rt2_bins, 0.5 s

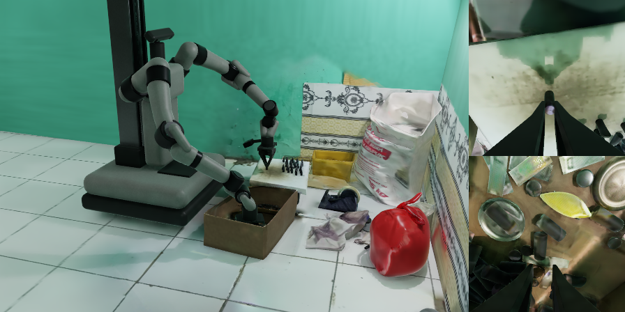R 446 -210 29, 0 -1 -100, 91 42 0, 17. L 391 221 169, 2 1 -100, 1 100 1, 9. Camera 898 -1663 918, -31 89 -34, 94 33 0

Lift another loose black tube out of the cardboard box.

0 125 128 123 128 128 128 207 128 128 124 128 128 128 241
